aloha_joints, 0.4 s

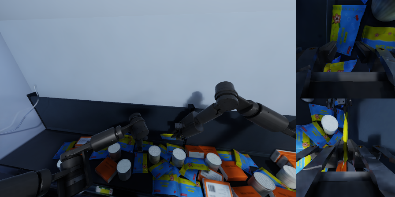R joints -5 62 27 -101 72 88 -18, 539 -157 205, 42 32 -85, 91 -12 40, 7. L joints -139 -113 152 -62 -18 94 21, 602 46 39, 32 -3 -95, -95 -6 -32, 45. Torso joints 285. Base. Camera 107 -1 653, 90 -1 -44, 0 -100 1
[-2.426, -1.964, 2.659, -1.086, -0.310, 1.639, 0.372, 0.58, -0.092, 1.090, 0.464, -1.771, 1.262, 1.540, -0.316, 0.09, 0.285, 0.000, 0.000, 0.000]

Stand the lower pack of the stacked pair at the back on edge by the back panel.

[-2.426, -1.952, 2.653, -1.086, -0.325, 1.628, 0.405, 0.57, -0.092, 1.090, 0.464, -1.771, 1.262, 1.540, -0.316, 0.03, 0.285, 0.000, 0.000, 0.001]
